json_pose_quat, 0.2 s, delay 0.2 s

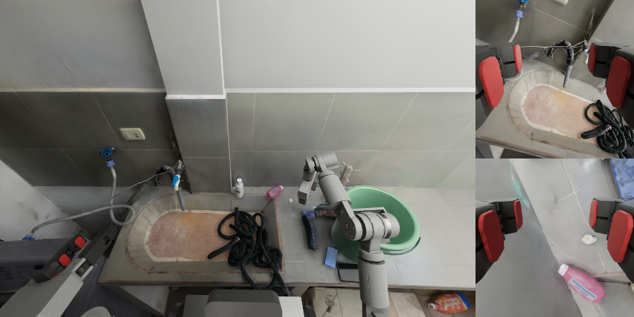R 691 -372 93, 36 -24 -90, -81 41 -43, 106. L 255 507 432, 93 2 -36, 13 -95 29, 106. Camera -46 2 1109, 70 3 -71, 2 -100 -2
{"right": {"position": [0.691, -0.372, 0.093], "rotation": [0.096, -0.506, 0.833, -0.201], "gripper": 0.106}, "left": {"position": [0.255, 0.507, 0.432], "rotation": [0.083, 0.812, 0.140, 0.561], "gripper": 0.106}}

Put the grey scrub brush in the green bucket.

{"right": {"position": [0.617, -0.432, 0.132], "rotation": [-0.042, -0.602, 0.767, -0.217]}, "left": {"position": [0.256, 0.505, 0.431], "rotation": [0.083, 0.812, 0.139, 0.560]}}
